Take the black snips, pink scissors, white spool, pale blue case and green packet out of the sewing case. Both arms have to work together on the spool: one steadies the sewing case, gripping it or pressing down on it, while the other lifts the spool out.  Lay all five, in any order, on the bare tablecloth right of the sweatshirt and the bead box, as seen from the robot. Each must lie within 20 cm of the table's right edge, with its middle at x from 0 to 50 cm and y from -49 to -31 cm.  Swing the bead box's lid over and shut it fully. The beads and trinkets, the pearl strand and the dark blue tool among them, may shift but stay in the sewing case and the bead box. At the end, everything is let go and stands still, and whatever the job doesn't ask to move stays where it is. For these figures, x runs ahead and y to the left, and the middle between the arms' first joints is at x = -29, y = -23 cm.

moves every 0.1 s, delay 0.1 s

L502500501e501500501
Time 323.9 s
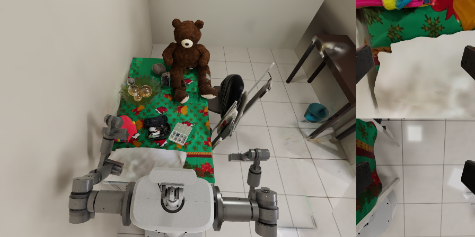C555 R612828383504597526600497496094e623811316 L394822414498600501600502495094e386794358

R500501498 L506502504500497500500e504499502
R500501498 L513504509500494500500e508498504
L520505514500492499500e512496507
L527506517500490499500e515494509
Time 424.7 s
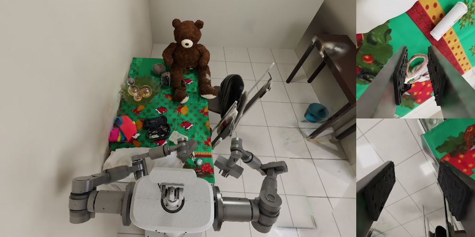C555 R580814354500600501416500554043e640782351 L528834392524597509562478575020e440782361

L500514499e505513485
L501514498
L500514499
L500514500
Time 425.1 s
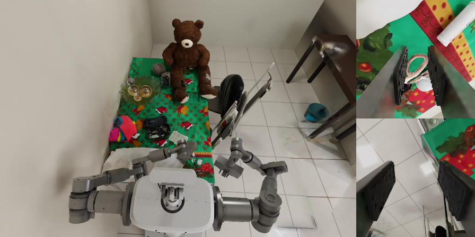C555 R580814354500600501416500554043e640782351 L528839392524597509562478575020e440786358

L500514500
L500513500e504509488
L500510499e505509487
L500508498
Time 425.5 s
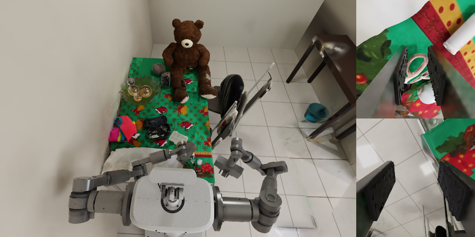C555 R580814354500600501416500554043e640782351 L528844392523597509562478575020e440788355

L500504499500501500514
L500501500500501500514
L500500500500500500505
hold
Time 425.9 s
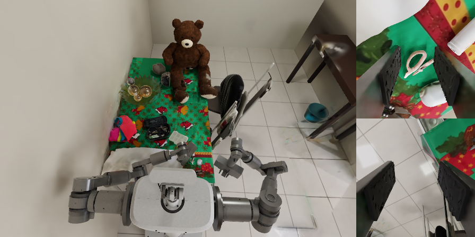C555 R580814354500600501416500554043e640782351 L528846392524597509563478575033e441789354

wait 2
L500496500
L500493500
L500490500
L500487500
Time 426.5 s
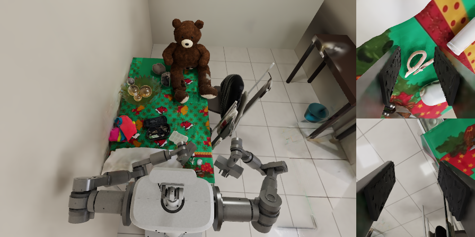C555 R580814354500600501416500554043e640782351 L528844392523597509563478575033e441789354

L500490500
L500490500498492499540
L500488500496485498540
L500491501498490499540
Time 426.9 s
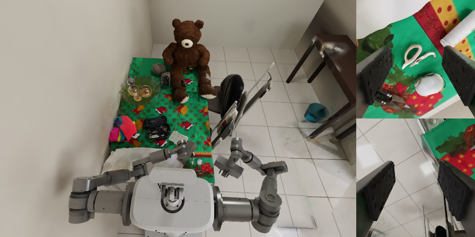C555 R580814354500600501416500554043e640782351 L528840392523597509556479580063e441787356

L500491500498490499521
L500487500496485498507
L500490500497489499500
L500491500498489499500
